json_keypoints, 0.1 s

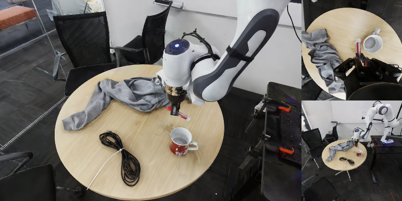R 542 77 172, -3 -18 -98, -22 96 -17, 16. Camera 412 578 756, 32 -63 -71, -90 -44 -1
{"arm": {"points": [545.0, 99.2, 289.7, 545.7, 60.0, 174.9, 537.7, 94.9, 168.7]}}

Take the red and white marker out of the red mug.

{"arm": {"points": [585.1, 91.8, 270.7, 568.9, 55.4, 157.0, 560.6, 73.4, 154.2]}}
